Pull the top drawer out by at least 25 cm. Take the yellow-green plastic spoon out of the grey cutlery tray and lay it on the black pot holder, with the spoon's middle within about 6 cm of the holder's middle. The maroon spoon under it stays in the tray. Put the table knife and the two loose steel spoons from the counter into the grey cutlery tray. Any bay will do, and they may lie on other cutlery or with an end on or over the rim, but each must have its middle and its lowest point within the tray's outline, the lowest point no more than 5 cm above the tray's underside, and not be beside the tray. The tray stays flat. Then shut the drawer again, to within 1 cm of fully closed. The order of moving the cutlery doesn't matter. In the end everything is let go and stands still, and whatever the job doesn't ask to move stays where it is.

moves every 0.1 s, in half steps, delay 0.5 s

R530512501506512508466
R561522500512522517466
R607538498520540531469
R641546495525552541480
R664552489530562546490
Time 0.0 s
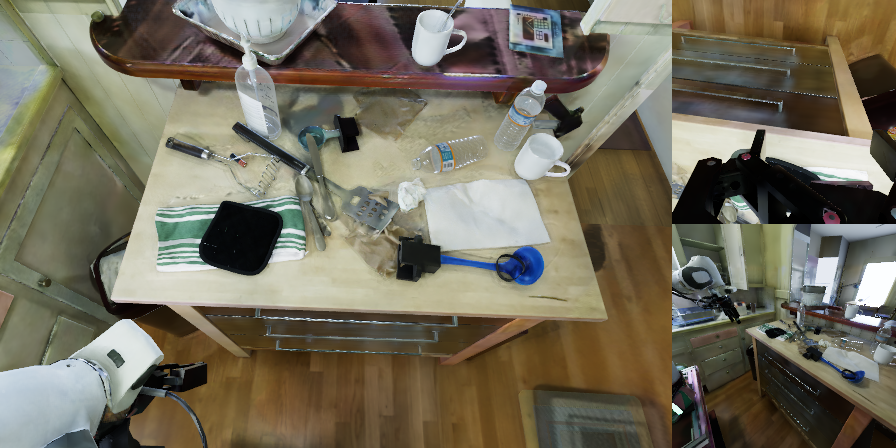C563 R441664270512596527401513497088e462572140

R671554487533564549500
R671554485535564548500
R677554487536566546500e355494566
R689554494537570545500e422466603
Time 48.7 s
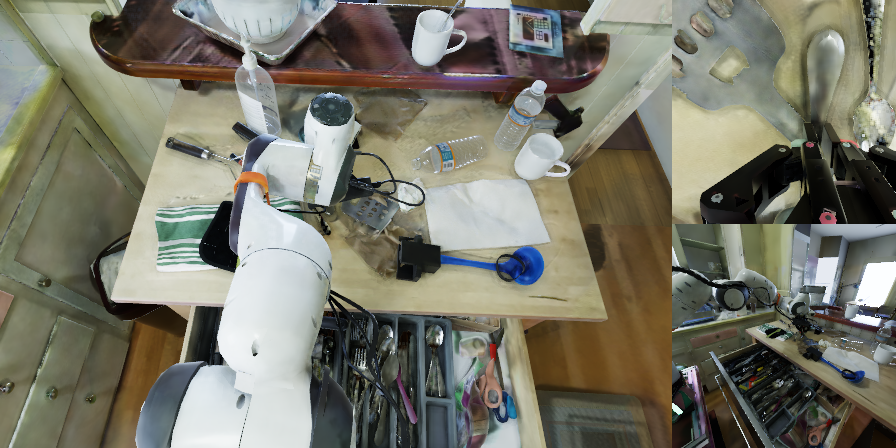C563 R496701381494597523403500476013e481614250

R498432490
R498416490
R497424489
R496440487
R496458487
R496470490
R496474490
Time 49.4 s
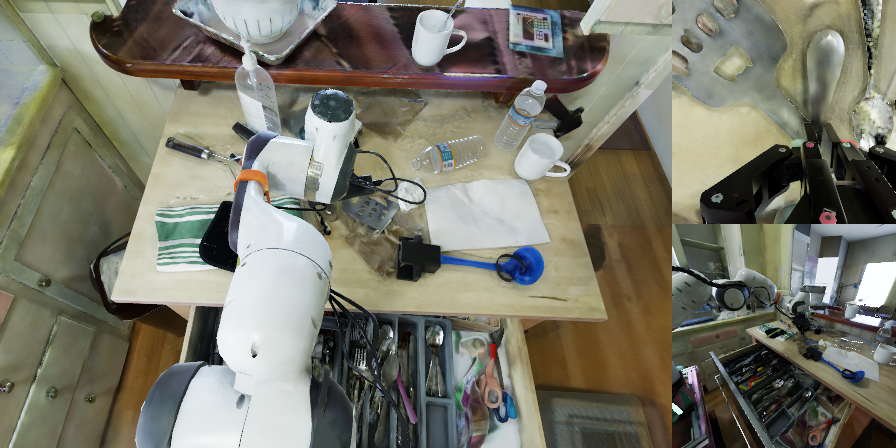C563 R496697381495597522403500476013e481614250

R496474490
R496476490
R496480490
R497490489
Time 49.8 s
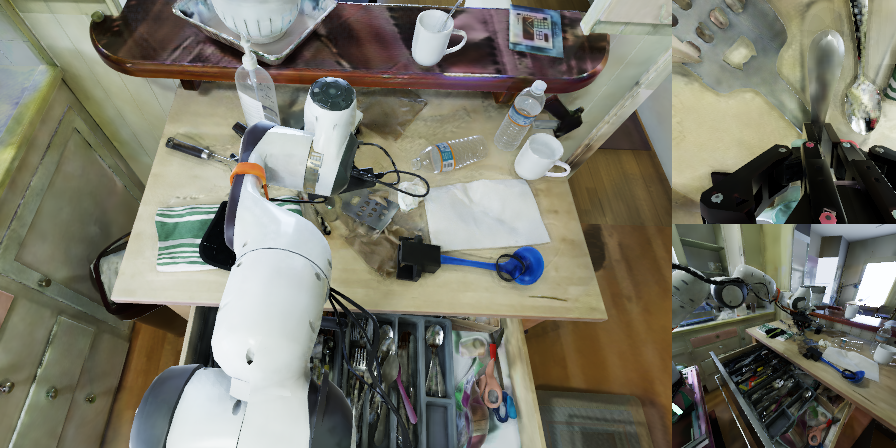C563 R496693381495597522403500476013e481612249

R497498492
R498504493
R499506499
R499504501
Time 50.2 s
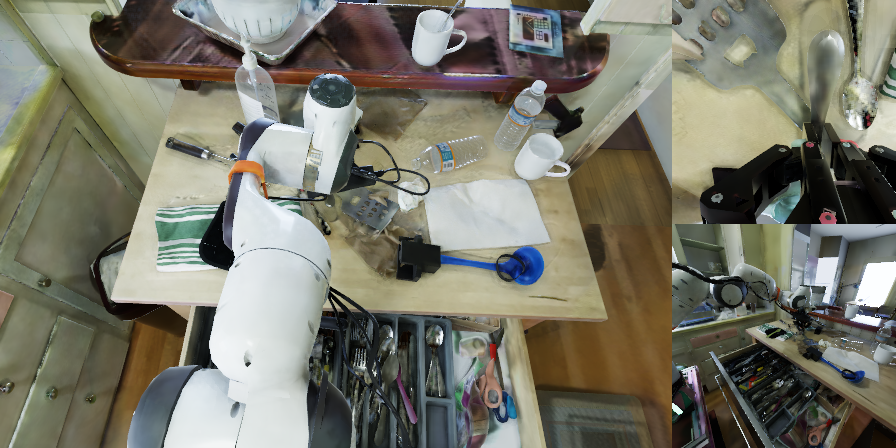C563 R496690381495597522403500476013e481611248

R499502504
R500498506
R500498506
R500498506
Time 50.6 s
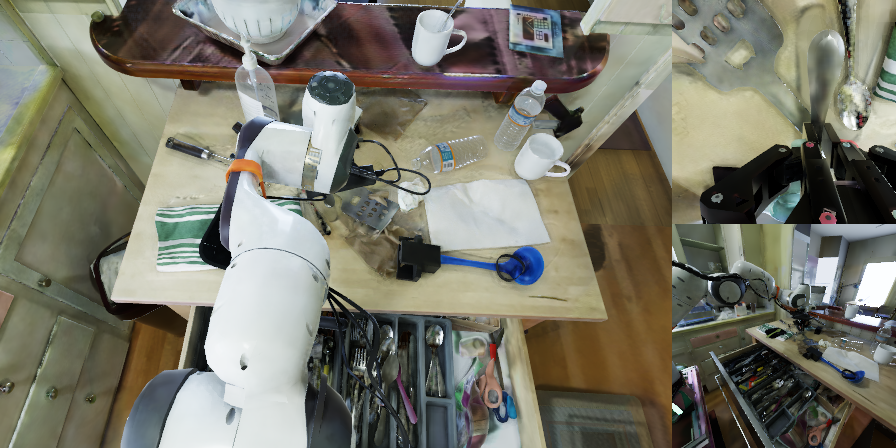C563 R496690379495598521403500476013e481609247

R500498506
R500500506
hold
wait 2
R510482476
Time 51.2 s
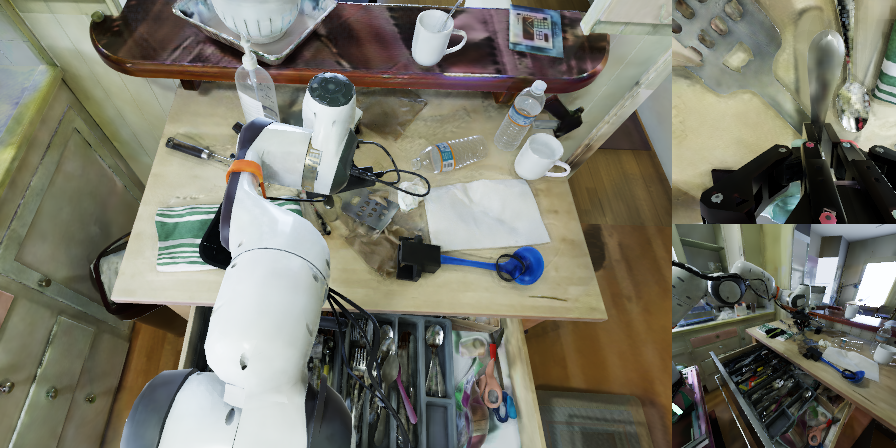C563 R496690379494597522403500476013e481609247

R519462452
R535452400497504500490
R549448355494506500490
R557460318494508500490
R558476294492508500490
R555488283492508500490
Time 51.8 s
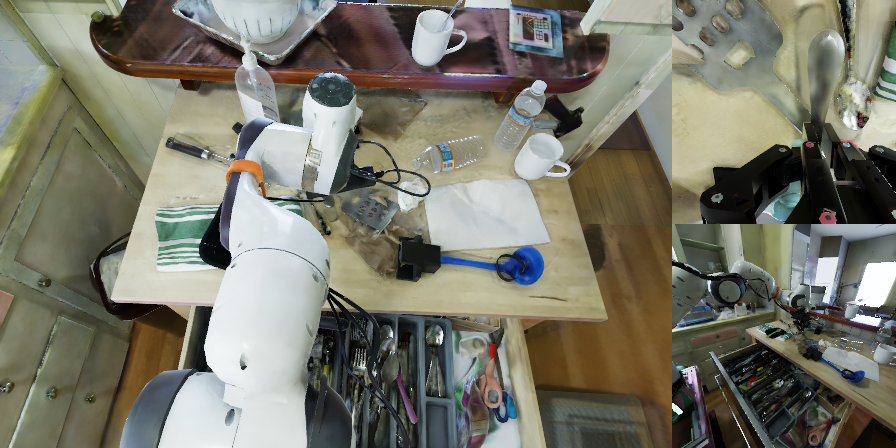C563 R496689379495597523403500477013e481605245

R550496279492508500490
R546496283494506500490
R545494287494506500490
R543492291496506499490
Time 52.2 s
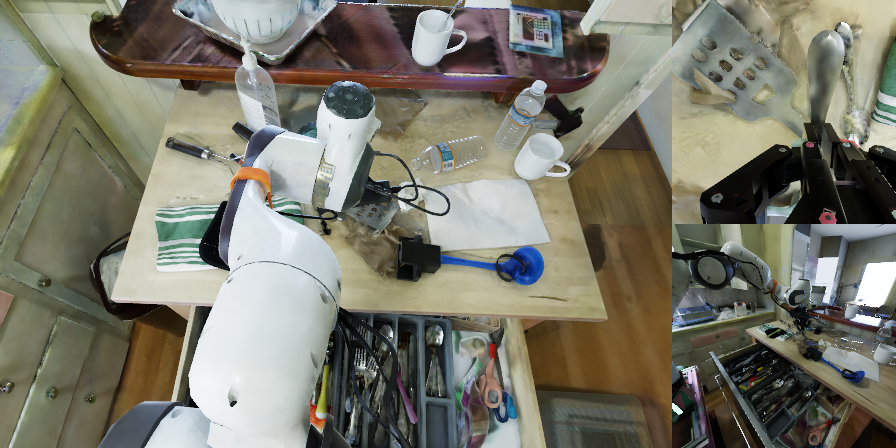C563 R506682362497598521401500483013e482591234

R544490297496506499490
R545488301496506499490
R545488307497506500490
R548486310499506499490
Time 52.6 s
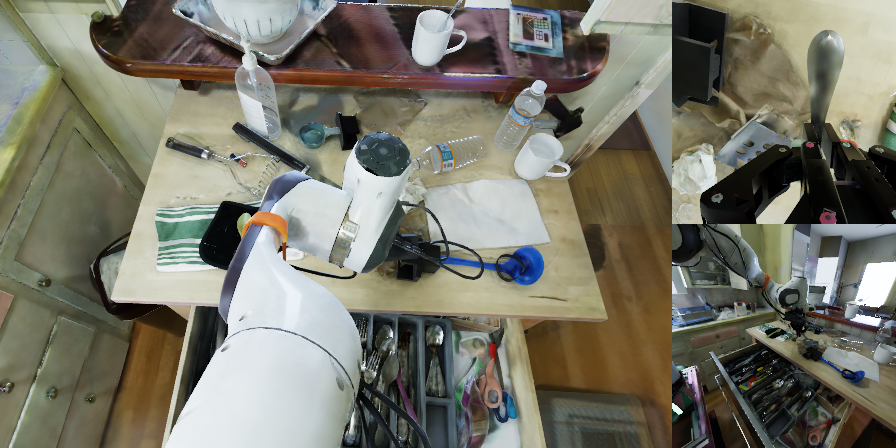C563 R517683333498599517400499491013e481577216

R548486313499506499490
R549486314497506497490
R551484315496506496490
R552496320494506494490
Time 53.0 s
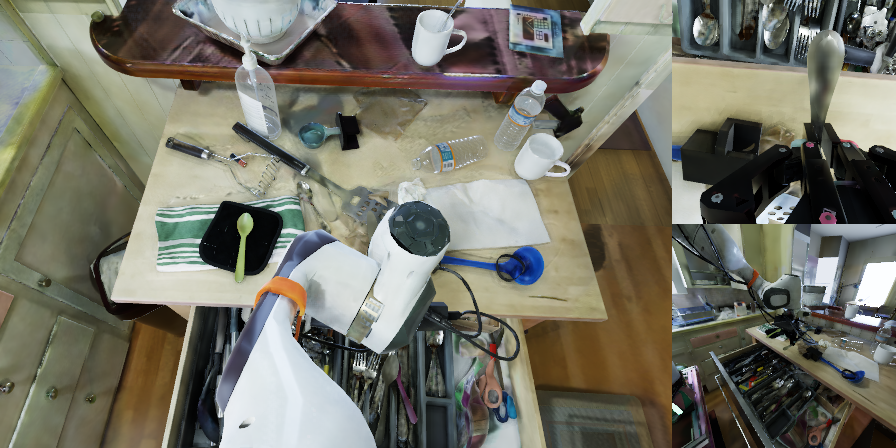C563 R526683304499599513400499498013e478568199

R554508324494506494490
R545550365494502494490
R538588409494498494490
R525622466496494493490
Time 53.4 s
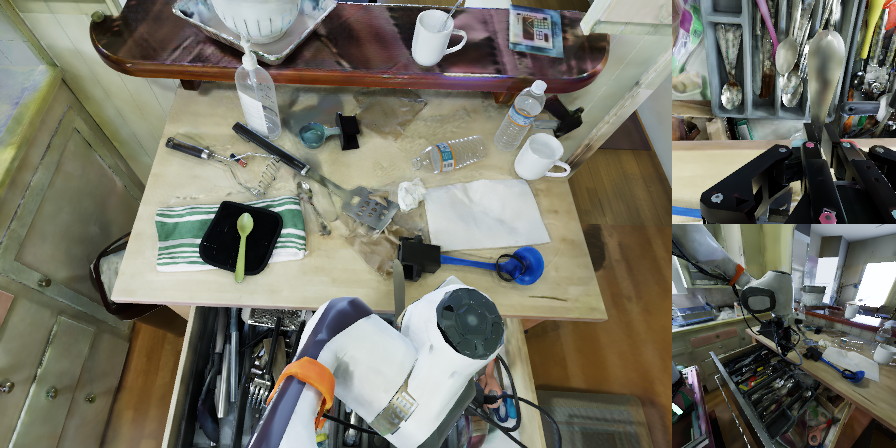C563 R535682277498599512400497506013e474565184

R520642505494492494490
R517654531496492496490
R519662546496492499490
R521662551496492499490
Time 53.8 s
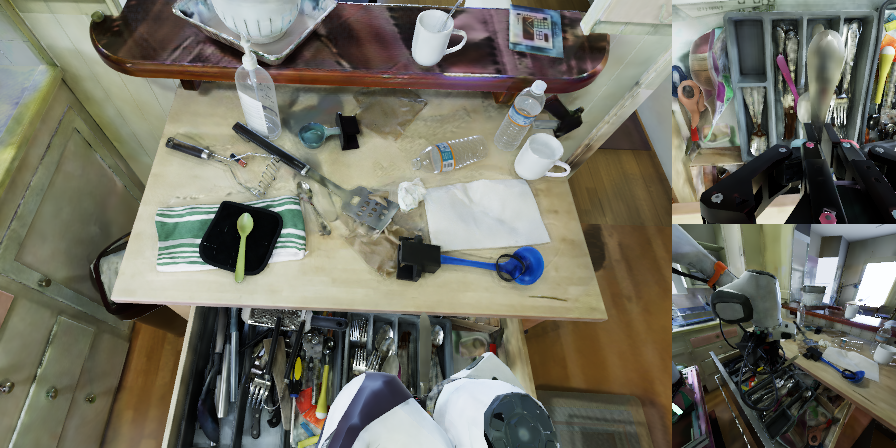C563 R542688254499599511401498513013e472564176

R523662553496492499490
R523640553496490499490
R523620551497490497490
R520596542499490499490
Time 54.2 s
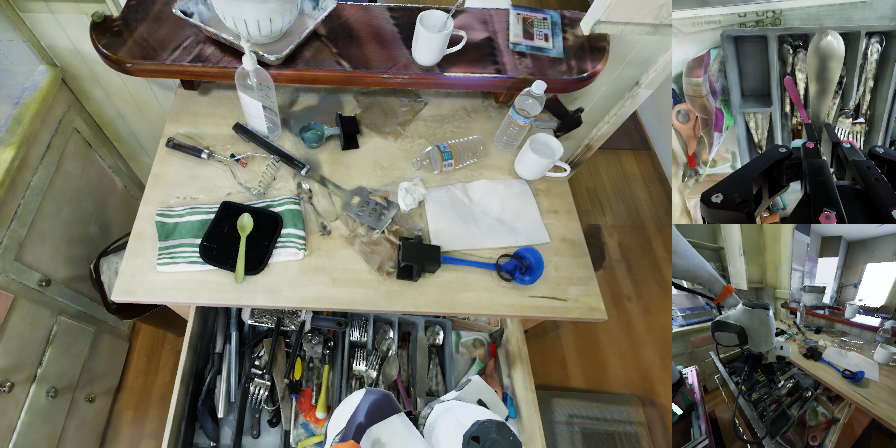C563 R543708254501599511401499513013e479566187

R520578534500492500490
R517566528501492501490
R515560525503492500490
R512544525503492500490
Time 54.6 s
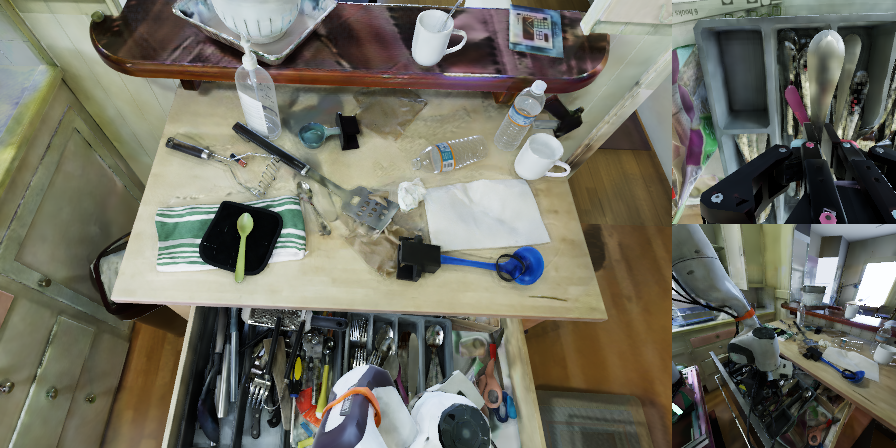C563 R543728257501600509401500513013e489573206

R509530525503492500490
R507518527503492503490
R505510527504492501490
R505506527504494501490
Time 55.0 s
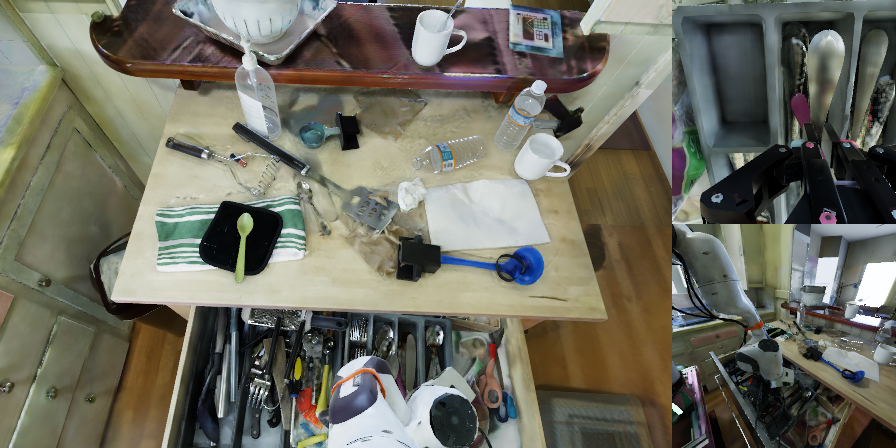C563 R545738258502600508401501513013e495579214

R505506524503494503490
R503508520501494501490
R502508513
R500506506
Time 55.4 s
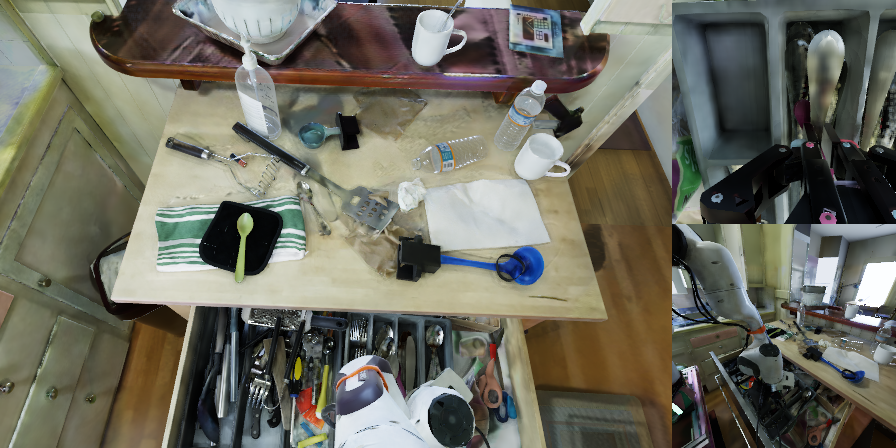C563 R545741259502600508401501512013e498582217

hold
hold
R497498497
R497498497
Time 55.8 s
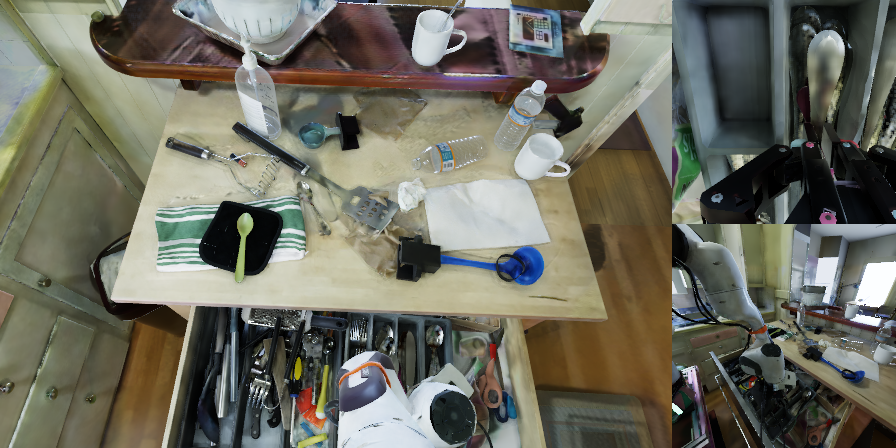C563 R546741262502600509400501510013e499583217

R497498497
R497496497
R499496499
R499496499
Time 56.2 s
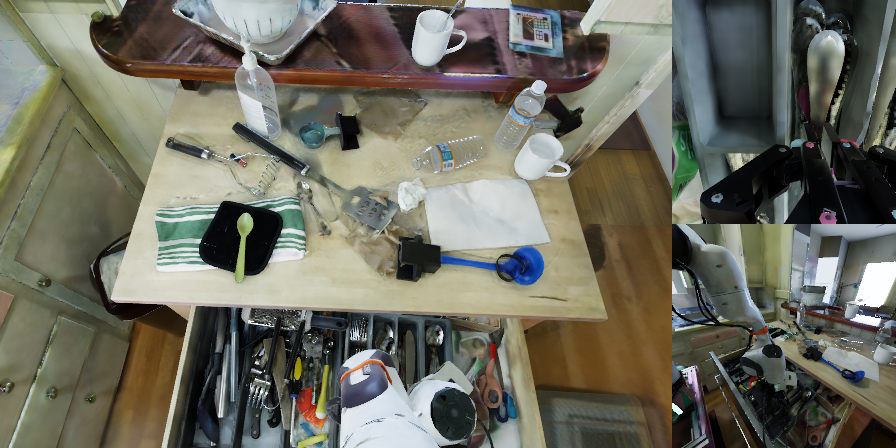C563 R546742262501600509400501509013e499583218

R499496499
R499496499
R499496499
R499496499
R499496499
R499496499
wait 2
R500498497500500500514
R500498497500500500512
R500498497500500500512
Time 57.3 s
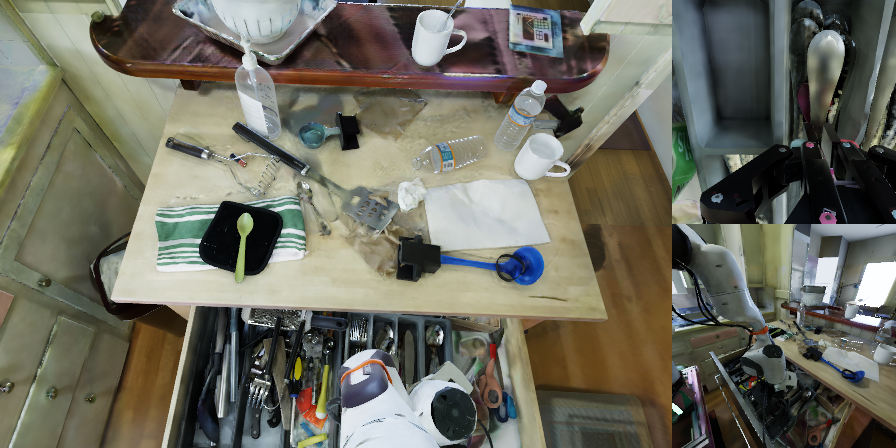C563 R546742262501600509400500509013e499583218

hold
R499502496
R499502496
R499502496
hold
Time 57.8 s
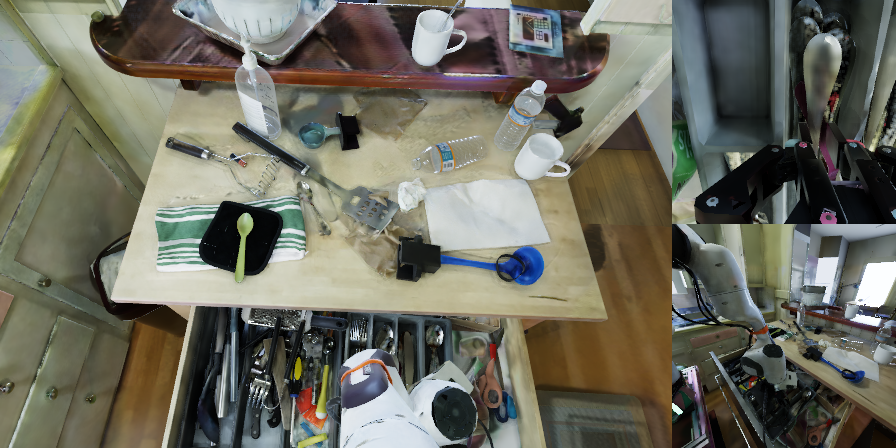C563 R546742262501600509400500509025e499583217

hold
hold
hold
R500470500
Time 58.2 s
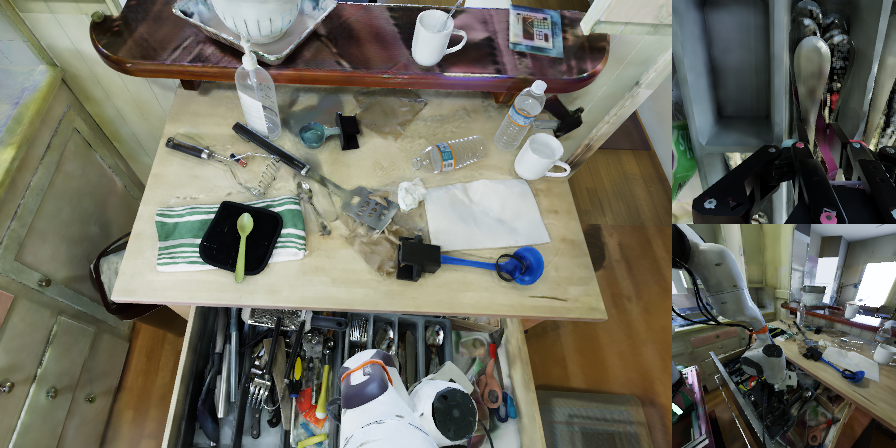C563 R546742262501600509400500509025e499583217

R500440500
R499390501
R496352504
R489324506
R485310504
R476310510
R473312516
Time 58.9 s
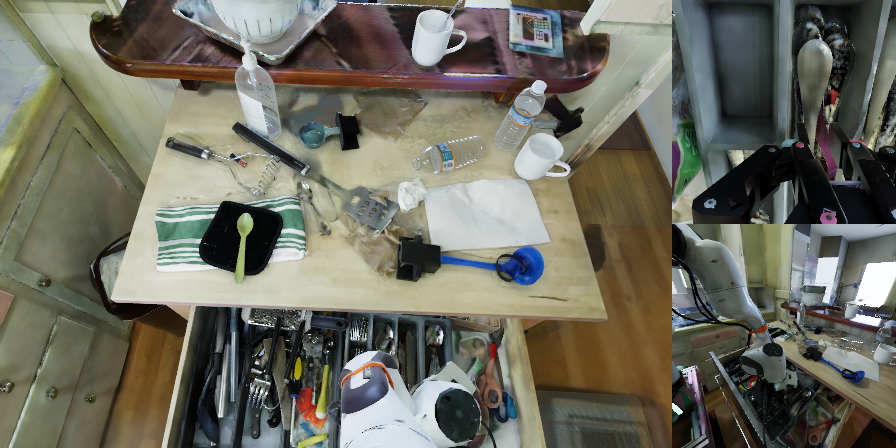C563 R547737261500600508400500508025e496579213

R457330547503500500513
R446348576504494499513
R434388617504484499510
R426422645503478500500
